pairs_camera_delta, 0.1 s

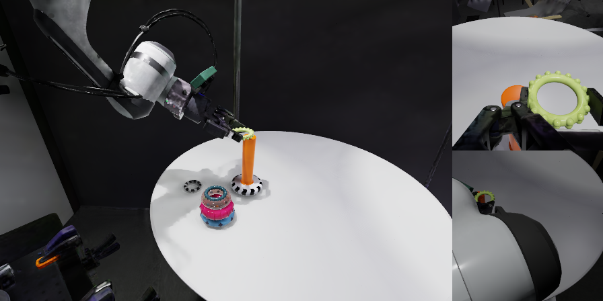R 42 -49 668, 87 49 10, -17 47 -86, 65. Camera 500, -1 -88 -48

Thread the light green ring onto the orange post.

position x=+13 y=-5 z=+24 rotation rx=+0.7 ry=-0.9 rz=+0.6 grip=-40
